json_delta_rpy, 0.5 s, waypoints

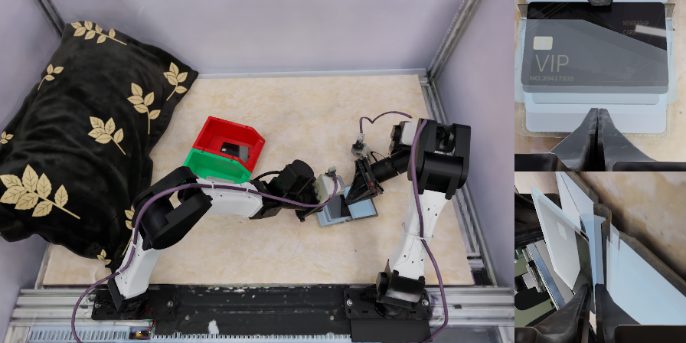R 275 -248 26, -19 84 -50, 8 -50 -86, 5. L 250 -167 22, 19 -77 -61, -97 -23 -1, 0. Camera -161 -34 953, 49 4 -87, 0 -100 -4

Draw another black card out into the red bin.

{"right": {"position": {"x": 0.6, "y": 3.4, "z": 1.7}, "rotation": {"roll": 0.0, "pitch": 0.0, "yaw": 0.5}, "grip": 0.15}, "left": {"position": {"x": -3.8, "y": 5.6, "z": -6.4}, "rotation": {"roll": 1.7, "pitch": 1.0, "yaw": 0.1}}}
